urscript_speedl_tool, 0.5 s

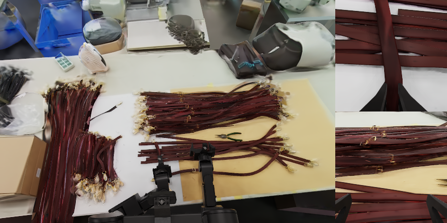R 179 1172 428, -5 36 93, 100 3 4, 99. L -55 1221 307, -5 79 61, 99 -4 13, 13. Camera 1245, -2 87 49, 100 2 0

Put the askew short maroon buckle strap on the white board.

speedl(in_tool([0.000, 0.000, 0.000, 0.00, 0.00, 0.00]), a=5) # right
rq_move(2) # right
speedl(in_tool([0.045, -0.001, -0.039, -0.01, 0.01, 0.00]), a=5) # left
rq_move(255) # left
